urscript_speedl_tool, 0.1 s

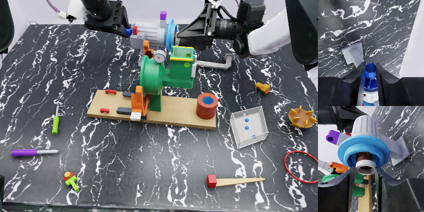R 59 379 611, -98 0 20, 10 87 48, 35. L -113 375 639, 10 86 49, 18 -50 85, 19. Camera 483, -1 74 67, 100 2 0

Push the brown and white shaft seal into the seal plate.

speedl(in_tool([0.000, 0.000, 0.000, 0.00, 0.00, 0.00]), a=5) # right
rq_move(255) # right
speedl(in_tool([0.000, 0.000, 0.000, 0.00, 0.00, 0.00]), a=5) # left
rq_move(255) # left
